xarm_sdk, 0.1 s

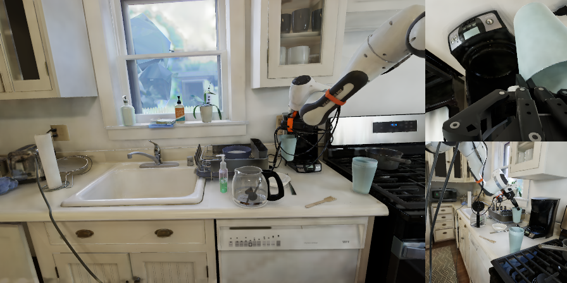R 746 -201 211, 38 -45 -81, 85 52 10, 4. Camera 49 677 453, 85 -47 -23, -49 -87 -4
arm.set_servo_cartesian([745.7, -201.2, 211.4, 172.6, 35.6, 117.5])
arm.set_gripper_position(42)

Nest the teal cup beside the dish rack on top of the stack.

arm.set_servo_cartesian([696.1, -210.6, 229.8, 172.5, 33.7, 121.3])
arm.set_gripper_position(1)
